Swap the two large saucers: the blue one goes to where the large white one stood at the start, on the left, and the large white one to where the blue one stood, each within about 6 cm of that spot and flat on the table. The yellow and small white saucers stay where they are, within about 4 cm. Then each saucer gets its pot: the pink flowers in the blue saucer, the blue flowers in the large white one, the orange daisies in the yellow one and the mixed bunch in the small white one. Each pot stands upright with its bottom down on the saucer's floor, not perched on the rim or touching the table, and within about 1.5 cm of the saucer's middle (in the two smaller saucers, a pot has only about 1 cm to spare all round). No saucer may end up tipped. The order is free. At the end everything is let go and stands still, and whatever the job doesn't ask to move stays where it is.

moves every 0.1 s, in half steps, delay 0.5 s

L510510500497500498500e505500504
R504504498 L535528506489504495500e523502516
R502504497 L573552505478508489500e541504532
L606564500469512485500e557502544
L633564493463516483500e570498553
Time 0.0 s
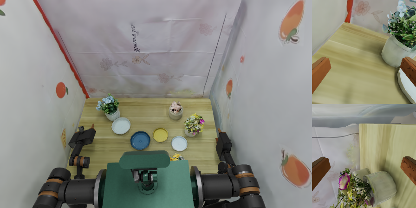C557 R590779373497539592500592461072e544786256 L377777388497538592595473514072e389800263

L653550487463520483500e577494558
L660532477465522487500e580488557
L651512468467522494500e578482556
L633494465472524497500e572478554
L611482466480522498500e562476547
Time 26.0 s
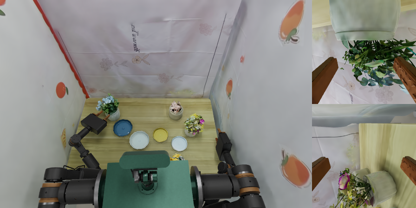C557 R590779373497539592500592461072e544786256 L403779415549523584413500550057e423787305

L515506523
L512506524
L510504520
L508504513500500500495
L507504510500500500495
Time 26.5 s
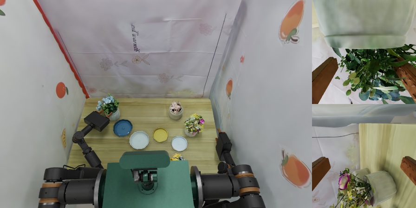C557 R590779373497539592500592461072e544786256 L406780420549523584413500550057e424785307

L504502505500500500489
L502500501500500500489
L500500500500500500489
L500500500500500500489
L500500500500500500489
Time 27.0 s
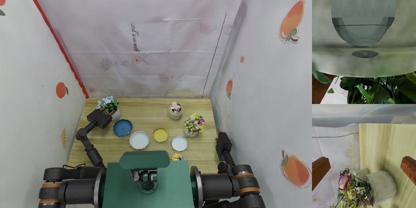C557 R590779373497539592500592461072e544786256 L409782425549523584413500550053e424784308

L500500500500500500489
L500500500500500500489
L500500500501500498495
L500500500500500500495
L500486500500500500495
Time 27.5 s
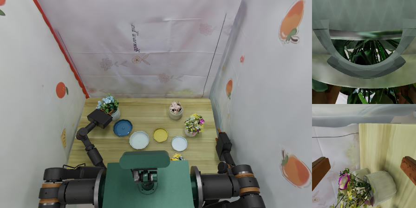C557 R590779373497539592500592461072e544786256 L409782425549524584413500550035e425784309

L500468500500500500505
L500450500
L500434503
L500458503
L502488501
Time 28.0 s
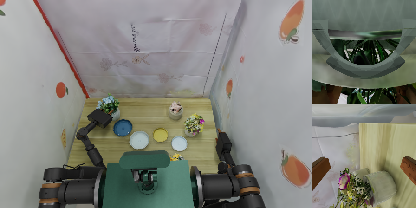C557 R590779373497539592500592461072e544786256 L409782425549524584413500550034e425784309

hold
hold
hold
hold
hold
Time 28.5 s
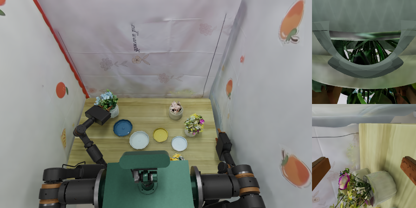C557 R590779373497539592500592461072e544786256 L409771426549524584413500550034e426781314

L516500494501506498500e498502499
L563502474500524497500e498504496
L614506444495546496500e499504494
L646506413495562496500e499506492
L652504381498574499500e498508489
L641504355500578500500e501508488
L614502348503574500500e502506487
L581502356504566501500e501506488
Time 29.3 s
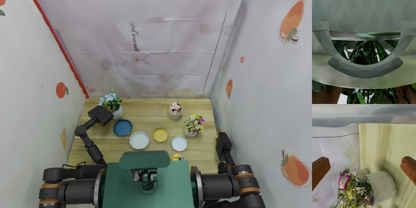C557 R590779373497539592500592461072e544786256 L423771419565524573425503566034e426782313

L551504384504552501500e499504492
L525504431503532500500e500502497
L506502477502512501500e500500500
hold
hold
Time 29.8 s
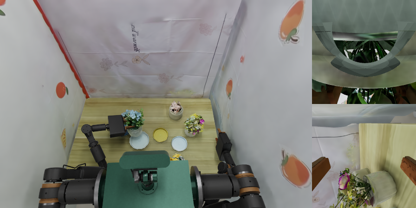C557 R590779373497539592500592461072e544786256 L458772381596523513486502599034e426783310

hold
hold
L500512500
L500524500
L500528500
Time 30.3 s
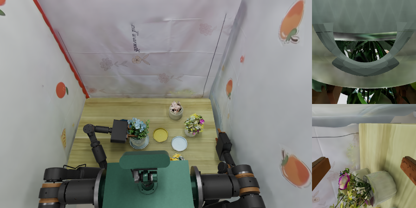C557 R590779373497539592500592461072e544786256 L461773372597523499501501600034e426784309

L500528500
L500526500
L500520500
L500514500
L500510500
L500508500
L500504500500500500514
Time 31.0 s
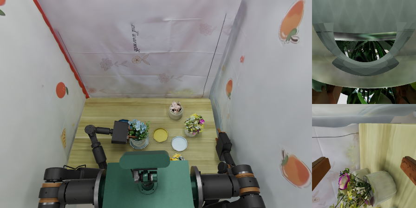C557 R590779373497539592500592461072e544786256 L462778372597523499501500600034e425785307

L500502500500500500512
L500500500500500500505
hold
hold
hold
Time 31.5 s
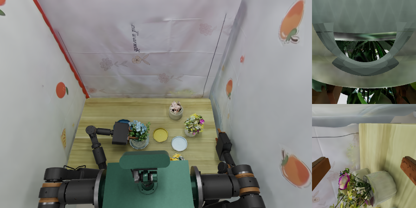C557 R590779373497539592500592461072e544786256 L462781372597523499501500600037e424786306

L488498499
L476496500
L473494500
L474492501
L473492503
L479494502
L480496500
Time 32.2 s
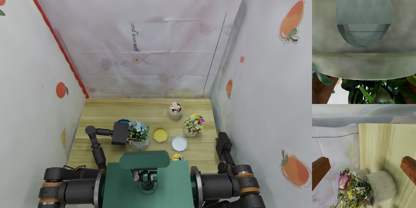C557 R590779373497539592500592461072e544786256 L459781372597523499501501600046e423786306

L476494500
L472492502
L472492502
L473494500
L480496500
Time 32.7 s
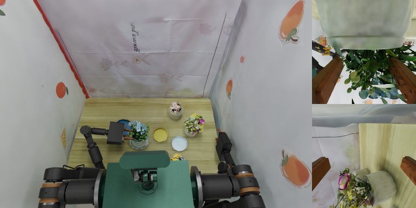C557 R590779373497539592500592461072e544786256 L453779372597523499501501600046e419787309

L484478501500498500526
L484458501500500500526
L479444502500500500517
L476434502500500500506
L480440503
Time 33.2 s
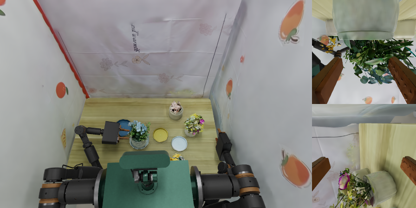C557 R590779373497539592500592461072e544786256 L447778372597523499501500600046e415787312

L483450503
L490474500
L499494502
hold
hold
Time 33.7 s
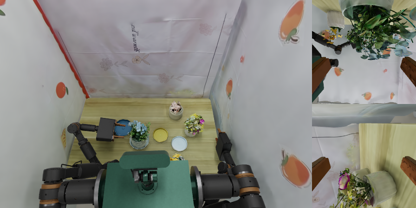C557 R590779373497539592500592461072e544786256 L441763372597523499501501600072e413784319

L504498505e502500501
L518492520498500496500e501496506
L537486541495498494500e503492512
L555482557492498494500e504488518
L571480569491500496500e505484524
L588486576490500497500e506480529
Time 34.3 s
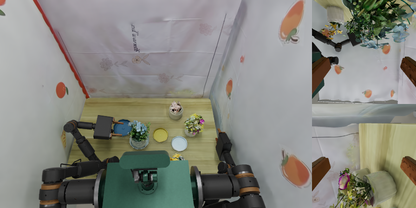C557 R590779373497539592500592461072e544786256 L440760373597523499500501600072e412782322

L604490582488496499500e509478529
L614502582489494505500e509476529
L622514578493494510500e509474531
L622524570496494512500e511470533
L619532564499492514500e512470531
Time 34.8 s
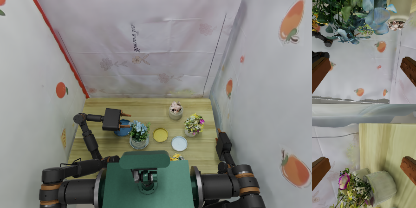C557 R590779373497539592500592461072e544786256 L454756387598518500499508600072e413779326

L610540557503492517500e512470528
L598546548506492519500e513470527
L584544541510492520500e511472523
L570542533512494518500e509476519
L551536525509496514500e508480516
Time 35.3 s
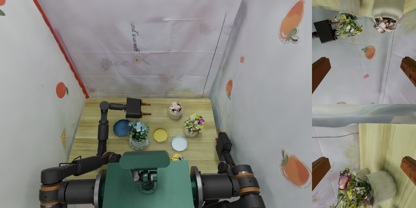C557 R590779373497539592500592461072e544786256 L489761412596526507489514598072e416772335

L534526517507496510500e506486509
L520514510505498506500e504492505
L509504501e500496503
hold
hold
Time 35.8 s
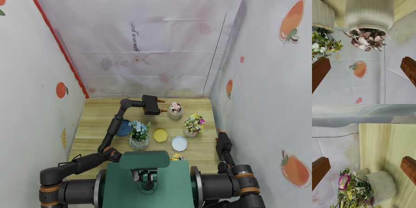C557 R590779373497539592500592461072e544786256 L508771422591539516481505598072e418766341

hold
hold
L510502503
L522504504
L526502504
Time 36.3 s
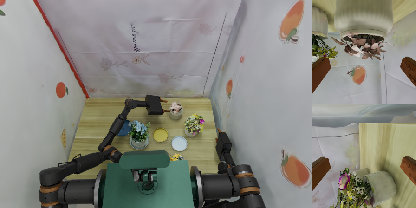C557 R590779373497539592500592461072e544786256 L512774424589542518479501598072e419764342

L519502504
L518504503
L522510504
L525510503
L524510505
L525510506
L525510506
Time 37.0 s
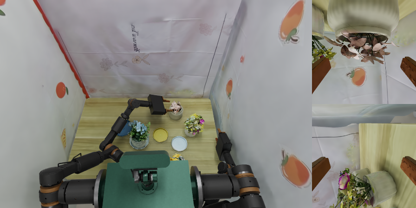C557 R590779373497539592500592461072e544786256 L517775425589543518479501598072e422761343

L525510503
L516506502
L509504501
L509504501
L506502502500500500460
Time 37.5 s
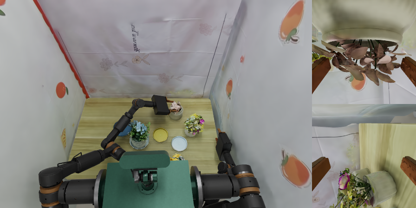C557 R590779373497539592500592461072e544786256 L524778426589543518480501598072e425756345

L502500501500500500460
L500498500500500500460
L500500500500500500460
L500500500500500500460
L500500500500500500460
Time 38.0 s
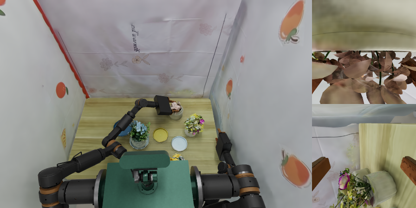C557 R590779373497539592500592461072e544786256 L528780427589543518480501598067e426753346

L500500500500500500460
L500486500
L500472500
L489454487
L477442474
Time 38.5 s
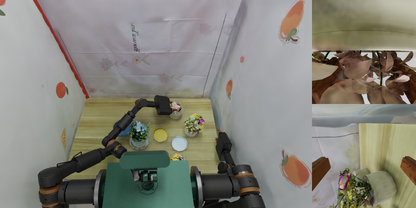C557 R590779373497539592500592461072e544786256 L528780427589543518480501598050e427753346

L464446462
L453456452
L458464455
L465470463
L482486480
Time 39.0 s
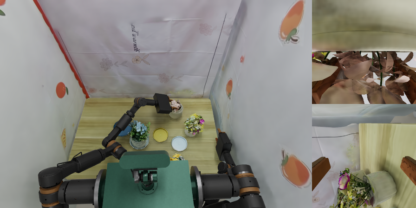C557 R590779373497539592500592461072e544786256 L526770424589542518480501598050e426756344

L497498498
hold
hold
hold
hold
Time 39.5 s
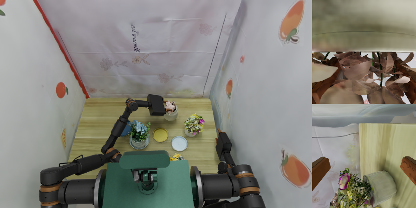C557 R590779373497539592500592461072e544786256 L516761415589542518480501598050e423765339

L489496502e500502497
L463482508502496497490e501508491
L425470515503494492490e503514482
L388470515503492492490e504518478
L355476514503486492490e505522472
L329492505505480494490e507524466
L313512489502478497490e510524463
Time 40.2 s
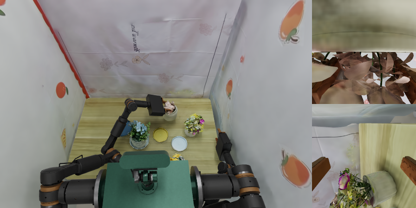C557 R590779373497539592500592461072e544786256 L514760415589542519479500598050e423766338

L310534469497476500490e510520465
L320546452496476502490e511518464
L344554437495478504490e510516465
L376550433494480505490e511512468
L412540441495484504490e509508477
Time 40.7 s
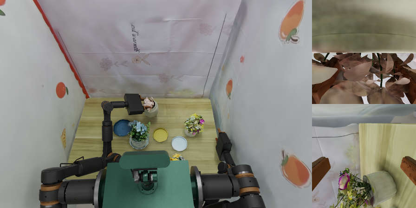C557 R590779373497539592500592461072e544786256 L476755417588537531468498595050e424771331

L451524462496490502490e506506485
L483508486e502502494
hold
hold
hold
